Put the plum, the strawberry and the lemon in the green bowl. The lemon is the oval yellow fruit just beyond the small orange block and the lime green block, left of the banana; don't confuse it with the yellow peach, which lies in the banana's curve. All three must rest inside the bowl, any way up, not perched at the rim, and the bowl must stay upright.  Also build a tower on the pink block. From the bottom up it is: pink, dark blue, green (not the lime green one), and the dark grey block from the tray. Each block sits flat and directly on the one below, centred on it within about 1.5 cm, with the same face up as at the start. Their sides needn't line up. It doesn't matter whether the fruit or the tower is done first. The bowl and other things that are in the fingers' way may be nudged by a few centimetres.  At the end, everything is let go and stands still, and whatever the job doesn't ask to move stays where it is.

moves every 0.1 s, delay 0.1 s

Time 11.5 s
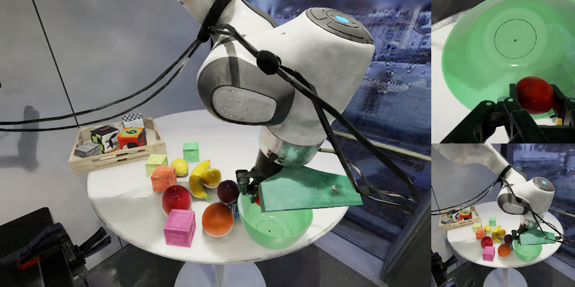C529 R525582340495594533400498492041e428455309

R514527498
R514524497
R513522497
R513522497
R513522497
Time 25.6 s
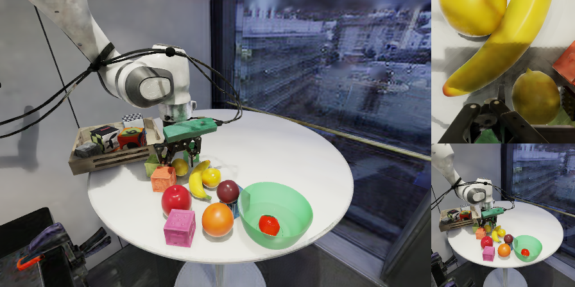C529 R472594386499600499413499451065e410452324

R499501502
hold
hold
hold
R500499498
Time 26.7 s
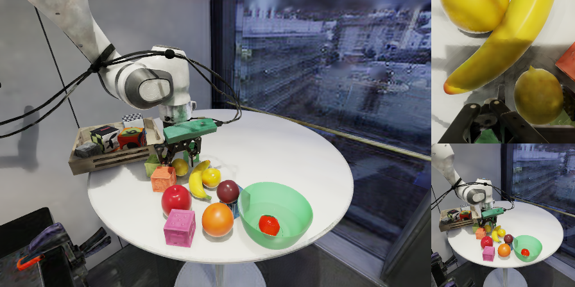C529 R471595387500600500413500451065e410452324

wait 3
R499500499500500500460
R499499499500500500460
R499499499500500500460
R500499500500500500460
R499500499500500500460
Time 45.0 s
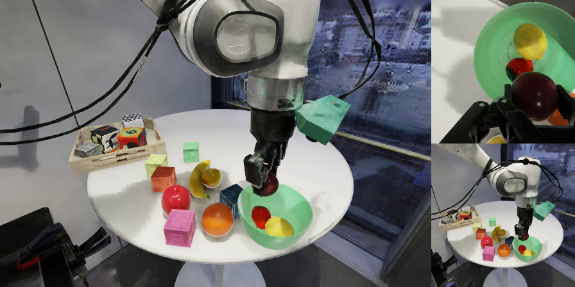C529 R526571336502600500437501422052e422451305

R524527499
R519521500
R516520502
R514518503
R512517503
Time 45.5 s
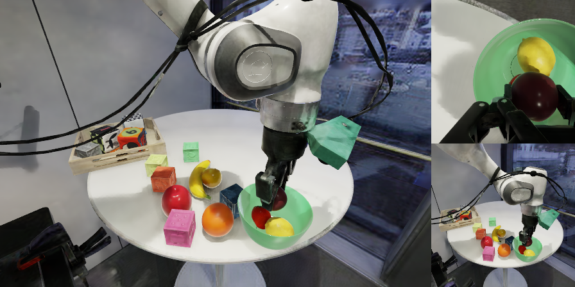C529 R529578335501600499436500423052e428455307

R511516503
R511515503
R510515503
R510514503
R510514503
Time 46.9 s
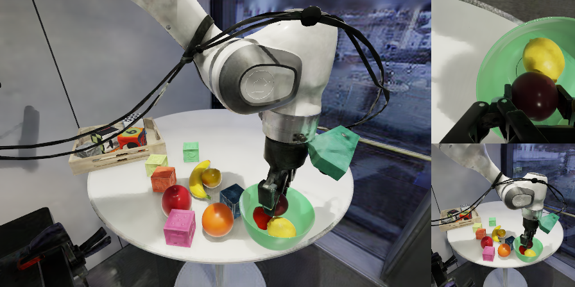C529 R531583336501600500436500423052e431458308

R505510499
R505505500
R501504502
R499503502
R499503501
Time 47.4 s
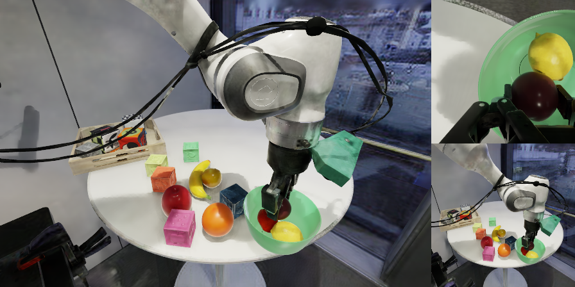C529 R533584335501600500436501423052e432459309

R498503501
R497503500
R497503500
R496503500
R496502500
R496502500500500501514
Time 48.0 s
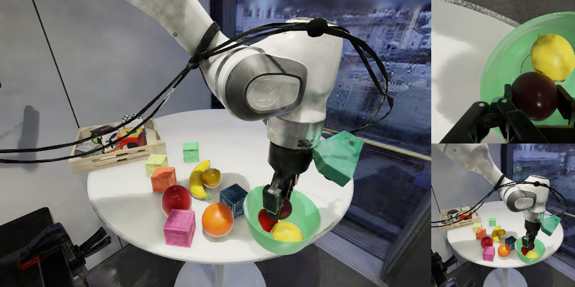C529 R533584335501600500436501423052e433459309

R496502500500500501507
R496502500500500501507
R497501501
R499496502
R500492502
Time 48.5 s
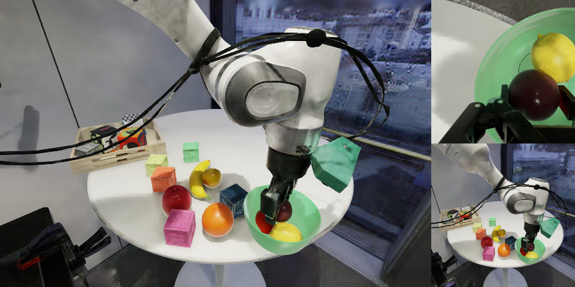C529 R532587335500600500436499423059e434460309

R501491501
R500492501
R499494500
R498496500
R497498499
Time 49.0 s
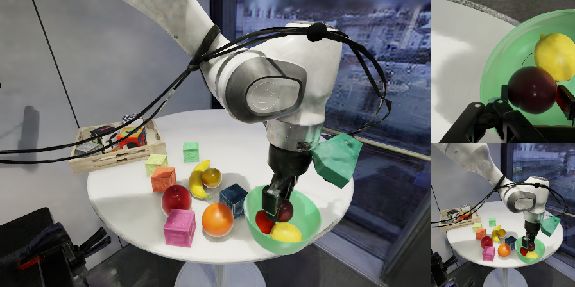C529 R533585336501600500436501423059e433460309

R496500499
R495487499
R494474500
R492468502499502501500
R490467504499503501500
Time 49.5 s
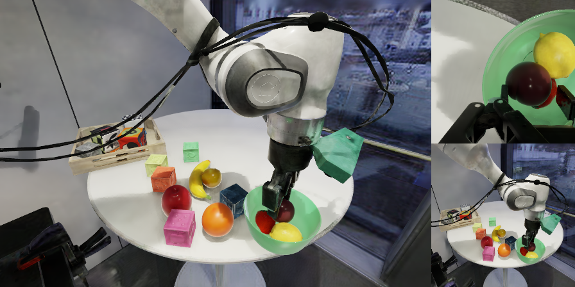C529 R533580336501600501437501423059e431458308

R486472506499504501505
R483479508498505501505
R478486511498506501506
R475490513497506501500
R468494517497507501505
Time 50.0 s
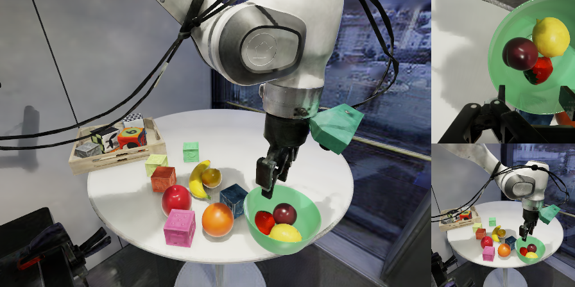C529 R529572340500600502434501425066e426453307

R462497520497508500500
R459502522497509500507
R460505521497509499505
R471505514497507498500
R478507509497506498500
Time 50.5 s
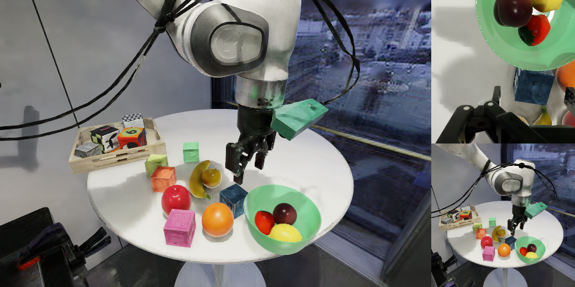C529 R515572350497600502428499430075e420450308

R483509506497506498500
R488512504497506498500
R490514504497505497500
R494511502498504497500
R498511501498503497500
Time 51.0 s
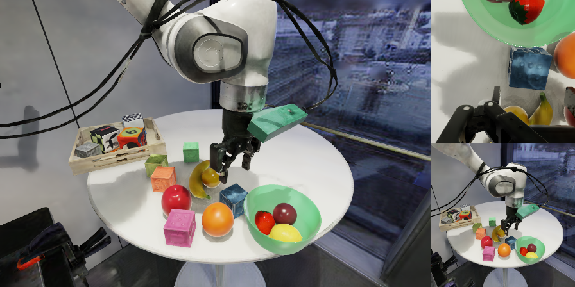C529 R509575352496600501425498434075e418449309

R500511499498503497500
R501512499498503497500
R502513500498503497500
R502514501498502498500
R503515501498502498500
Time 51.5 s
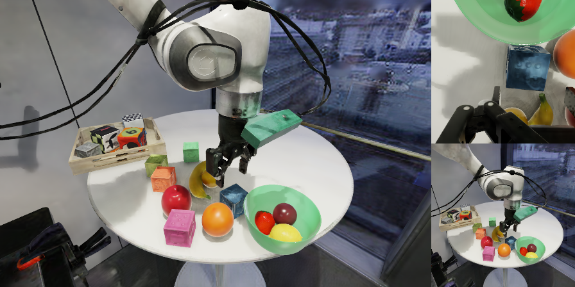C529 R508578352497600501425499434075e418449309

R504513502498502498500
R504511502498502498500
R505508502498502498500
R505507502498502497500
R505506502498502497500
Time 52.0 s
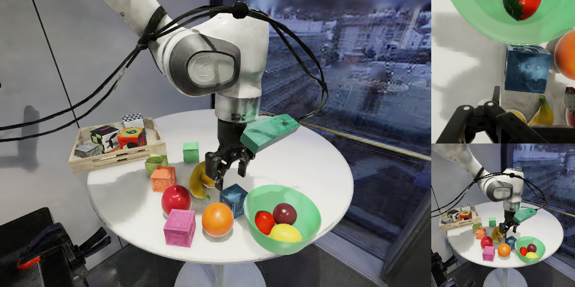C529 R508580352496600501425498434075e419450310

R505506501498502498500
R504506500498502498500
R503504499
R503502499
R502500498
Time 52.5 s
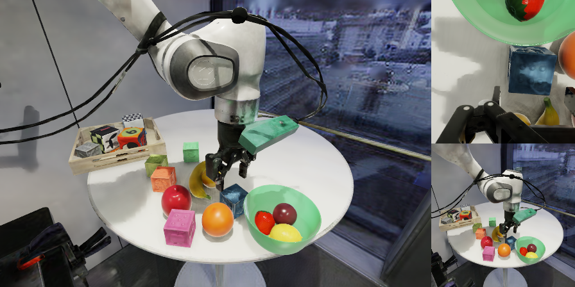C529 R509582353499600500423499436075e420451310

R502499498
R501498499
hold
hold
hold
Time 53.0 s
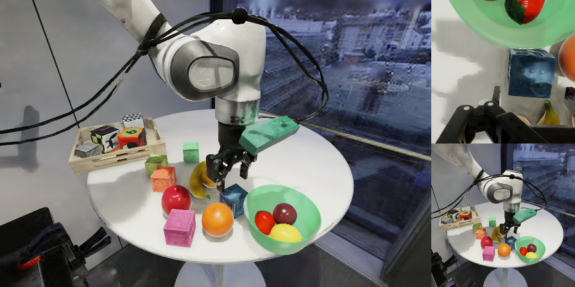C529 R509582352499600500423499436075e420451311

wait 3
R500502500
R501505500
R501508500500501500500
R501511500
R501514499500502500500
R501515499
R500516499500503500500
R500515500
R500515500
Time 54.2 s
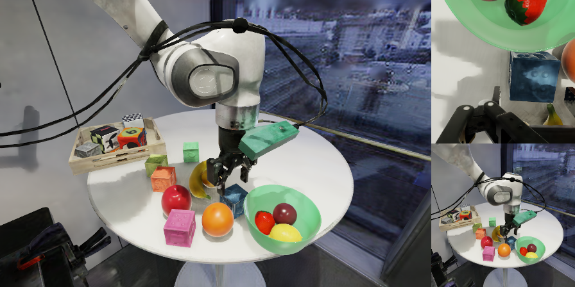C529 R510585352499600499422499437075e421452312

R500515500501502500500
R500514500
R499512500
R498509500
R498506500
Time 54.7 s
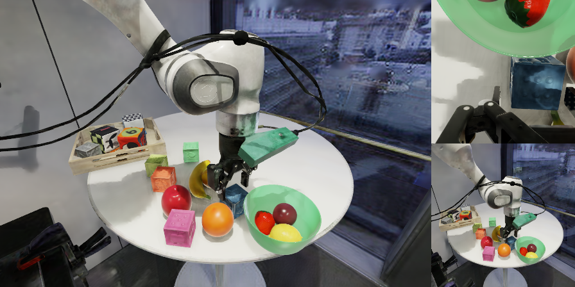C529 R510588352500600499422499438075e423453312

R498505501
R498505501
R498505501
R498504501
R498503500
R498502500
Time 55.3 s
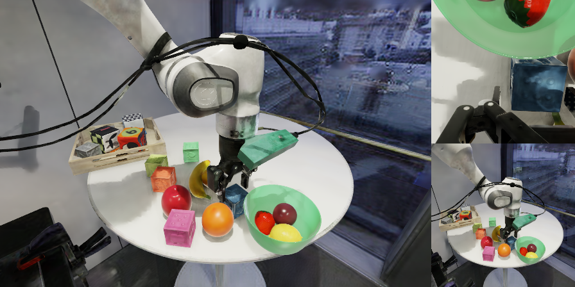C529 R510589352500600499421499439075e423454313

hold
hold
hold
hold
R500499500500500501460
R500499500500500501460
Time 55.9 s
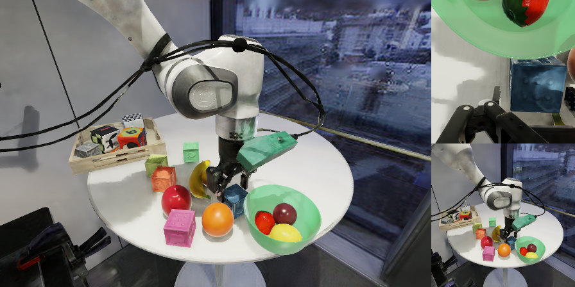C529 R509589352499600500421499439071e423454313

R500499500500500500460
R500499500500500500460
R500499501500500500460
R500499501500500500460
R500500501500500500460
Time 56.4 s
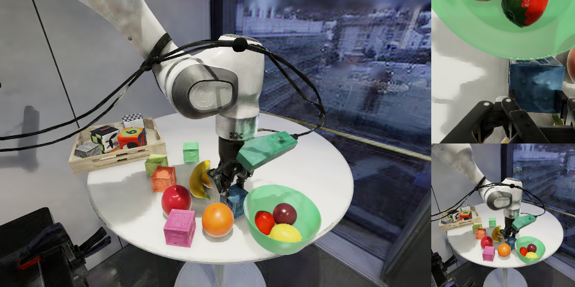C529 R509589352499600500420499439045e423453312

R500500501500500500460
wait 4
R500476501
R500453500
R500436499
R498426497
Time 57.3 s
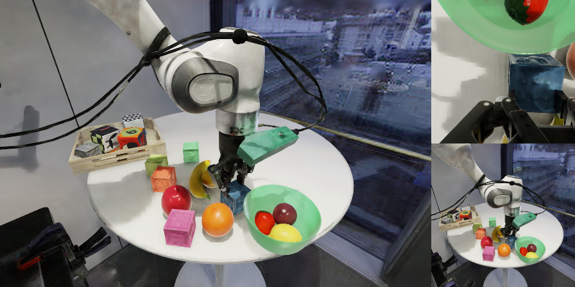C529 R510582353499600501421500439045e420451311

R495435492498503501490
R492449488497505501490
R490466485497507501490
R489477484497509500490
R487484482497510500490
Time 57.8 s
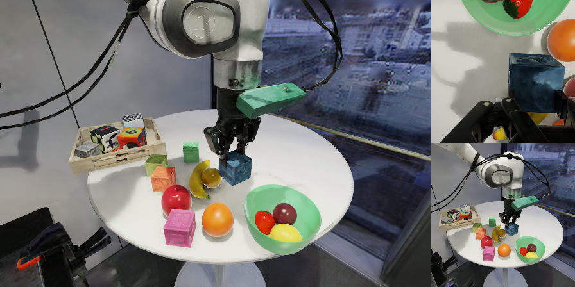C529 R508563354499600503418501443045e412445305

R483488480497510500490
R477490477497511500490
R472492474497513500490
R465496470497515500490
R461500468497517500490
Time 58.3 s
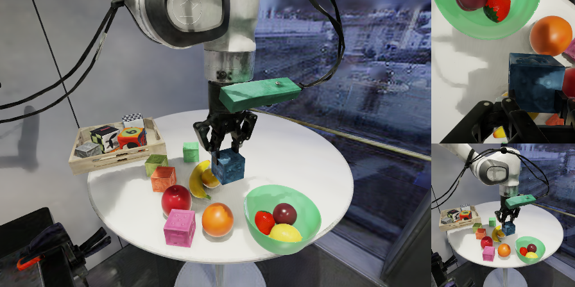C529 R502561349498600502411499454045e406442301

R457506467497519499490
R457509467498520498490
R461510470498519498490
R465510472499517498490
R471509476499514497490
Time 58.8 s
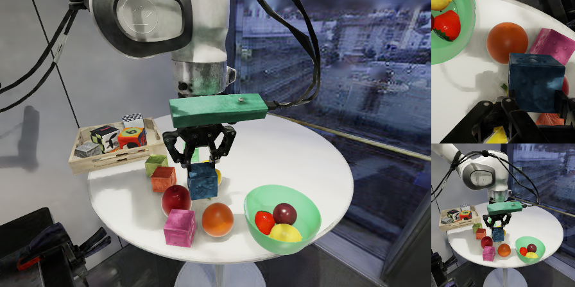C529 R489565340497600500403497475045e398439296

R477507479499512497490
R481506481499510497490
R485504484499509498490
R490501487499506498490
R493501488499505498490
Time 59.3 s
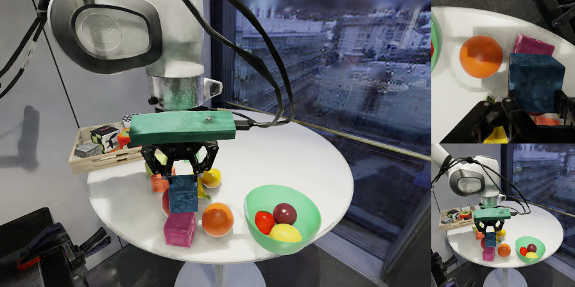C529 R482569336497600501401497487045e394438293

R494502489499505498490
R494503489499505498490
R495503490499504498490
R497503491499503498490
R498504492499502498490
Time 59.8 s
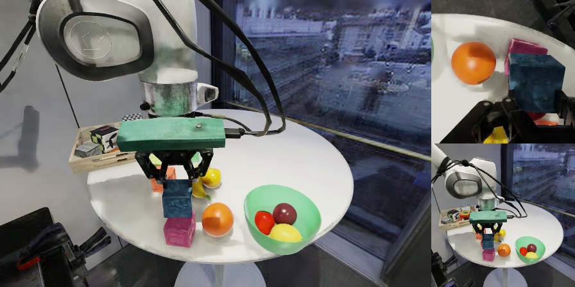C529 R480570335497600501401497490045e393438292

R499503492499502498490
R500501493499502498490
R500500493
R501499494
R501499494
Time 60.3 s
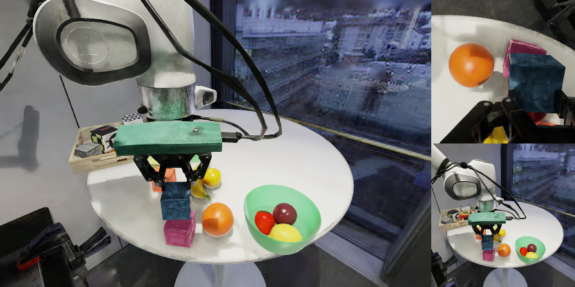C529 R479571334497600501400497491045e393438292

R501499494
R500499494
R499499496
R498499499
R498499501
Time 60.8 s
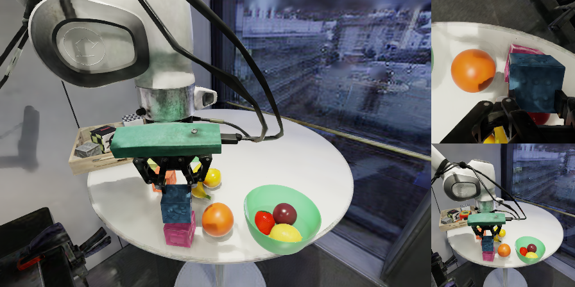C529 R480571332499600500400499493045e392438292

R499499502
hold
hold
hold
hold
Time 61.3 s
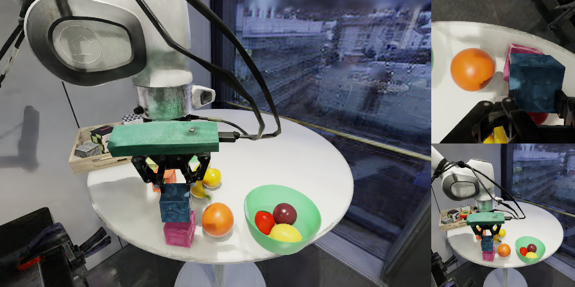C529 R479571333499600500400499492045e392438291

hold
R501504500
R502507500
R502510500
R503512501
R503514501
R503514501
R503511501
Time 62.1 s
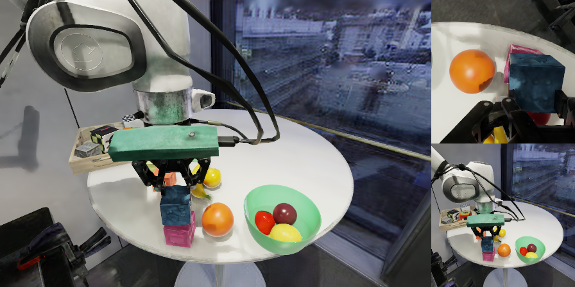C529 R480573332499600500400499492045e393438292

R503508501
R502505502
R502504502
R502504502
R502504502
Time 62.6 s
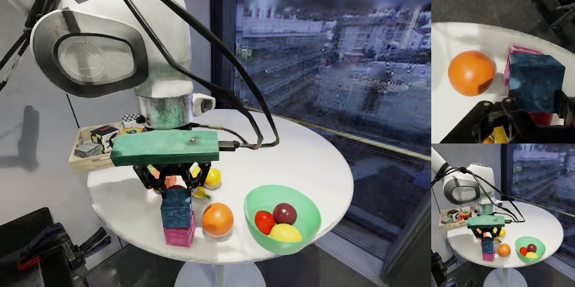C529 R480574332499600500400499492045e394438293

R502503502
R502501502
R502500502
R502499502
R502498502
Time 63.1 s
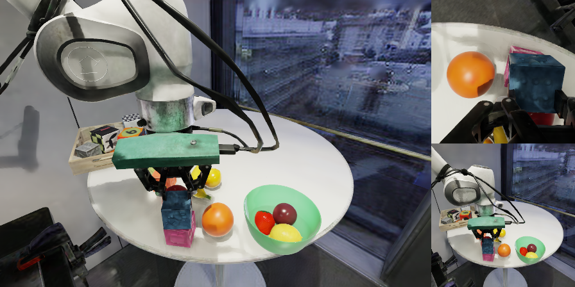C529 R480575332499600500400499493045e395438293

R501499501
hold
hold
hold
hold
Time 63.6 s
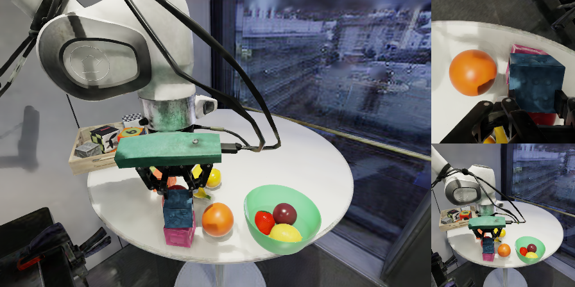C529 R480575333499600500400499492045e395438293

R499499499500500500536
R499499499500500500536
R499499499500500500536
R499499499500500500526
R499499499500500500517
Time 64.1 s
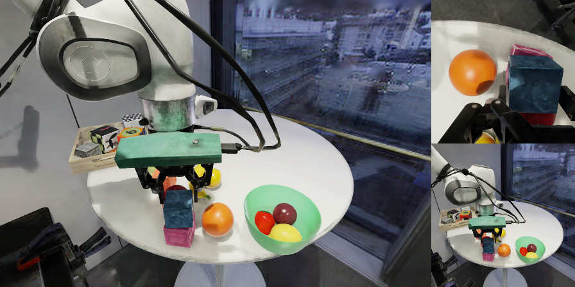C529 R480575333499600500400499492073e395438293

R499499499500500500507
hold
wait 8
R499491500
R499483501
R500479505
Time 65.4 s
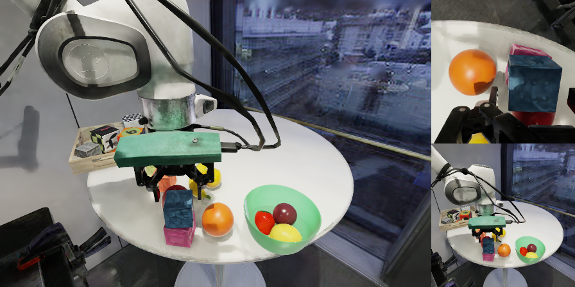C529 R480574333499600500400499492080e394438293

R501478508
R501481515
R500485521
R500490532
R499494541
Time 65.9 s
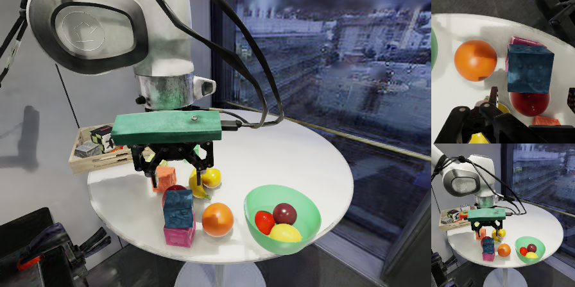C529 R480567337499600501400499490080e391438291

R499499549
R500504553
R502509552498503501500
R503513552498503501500
R504514553498503501500
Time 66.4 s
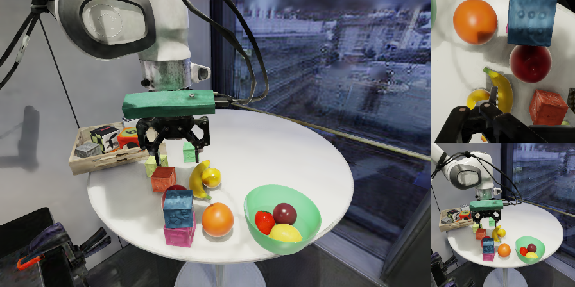C529 R478565353500600501401500490080e393438296

R504515555499503501500
R504513543499503501500
R504513544499503501500
R504513546499503501500
R503513552499503501500
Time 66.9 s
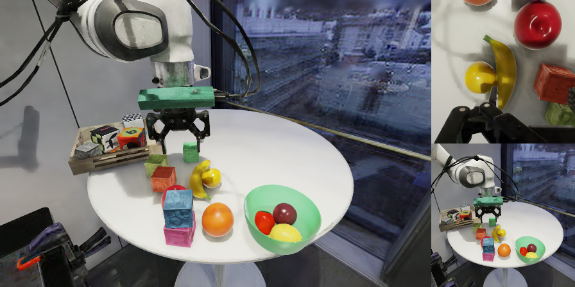C529 R478567368500600501401500489080e399441303

R502513543499503501500
R502514545499503501500
R502514547499503501500
R502514552499503501500
R502513543499503501500
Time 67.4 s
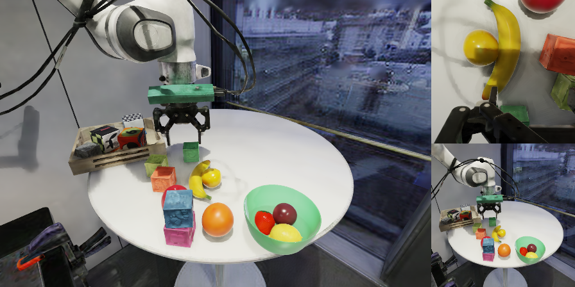C529 R477569383500600501401500489080e404444310

R502515545498503501500
R503517546498503500500
R503517548498503500500
R503516540498503500500
R504518535498502500500
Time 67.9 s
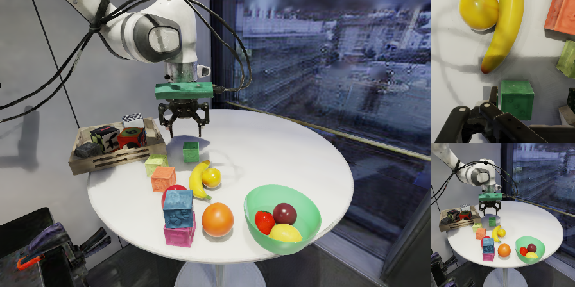C529 R476571398499600502401499490080e408448317

R505518530498502499500
R505518527498502499500
R504517524498502499500
R503517521497502499500
R503517517497503499500
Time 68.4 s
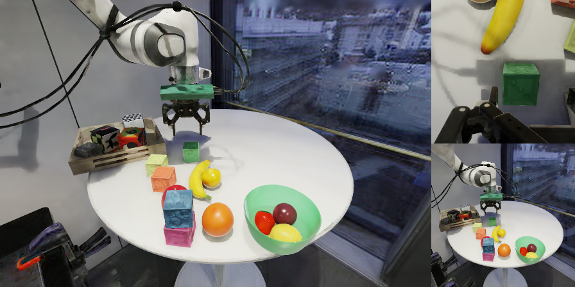C529 R476574405498600502401499489080e411452322

R503517515498503499500
R503518512498502499500
R503518509498502499500
R503519508498502499500
R503517508498502498500
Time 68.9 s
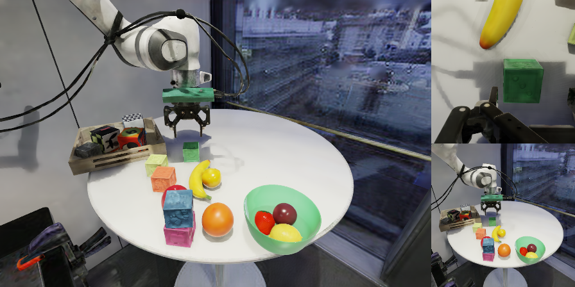C529 R476577407498600501401498490080e413454325

R503514508499502498500
R503511508499502498500
R503510508499502498500
R503509508499502498500
R503510508499502498500
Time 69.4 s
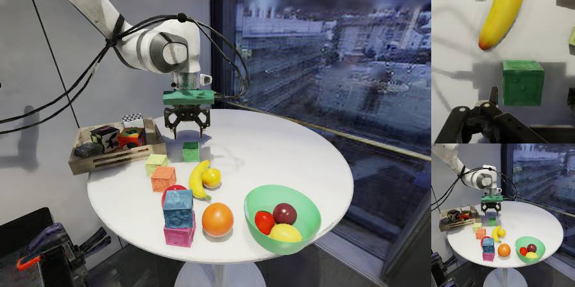C529 R476579407498600500401498490080e414455326

R502509508
R502507506
R502504504
R502501501
R501499500
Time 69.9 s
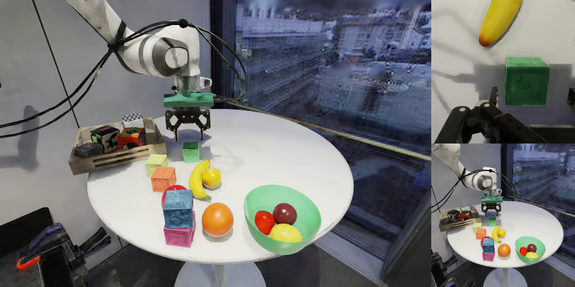C529 R477582410499600499400499492080e415456328

R501498499
R500498498
R500499498
R500499498
R500499498
R500499498
R500499498
R500499498
R500499498
R500499498
R499499498
R499499498
R499499498
R499499498
R499499498
R498499498
R498500498
R498500498
hold
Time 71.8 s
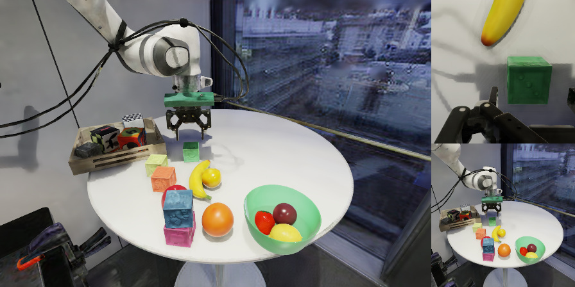C529 R477581409499600499400499492080e415456328

hold
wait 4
R500508501
R500515501
R500520502
R501522503
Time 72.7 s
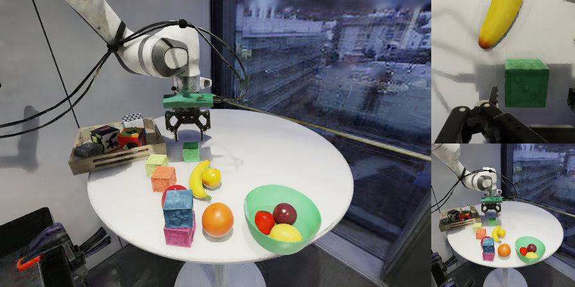C529 R476582408499600499400499492080e415456328

R502521505
R503519505
R503518506
R503517506
R503516506
